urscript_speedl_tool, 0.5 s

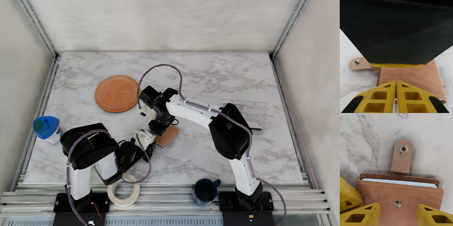R -27 893 452, -10 99 9, 57 -2 82, 35. L -54 914 412, 60 33 73, 77 0 -63, 0. Camera 944, 1 86 51, 100 -1 0

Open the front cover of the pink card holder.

speedl(in_tool([0.031, 0.000, -0.045, 0.04, -0.09, 0.17]), a=5) # right
rq_move(157) # right
speedl(in_tool([0.001, 0.000, 0.000, 0.00, 0.00, 0.00]), a=5) # left
rq_move(255) # left
